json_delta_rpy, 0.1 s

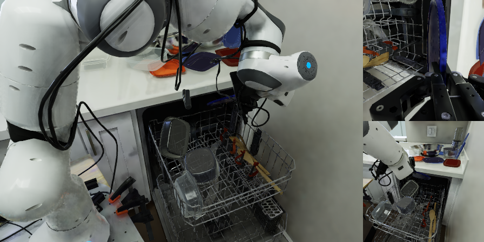R 651 47 62, 22 70 -68, 20 66 73, 8. Camera 50 -420 547, 45 63 -64, 81 -59 -1

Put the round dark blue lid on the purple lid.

{"arm": {"position": {"x": 7.1, "y": 10.6, "z": 11.6}, "rotation": {"roll": 3.6, "pitch": -1.2, "yaw": 0.1}, "grip": 0.00}}
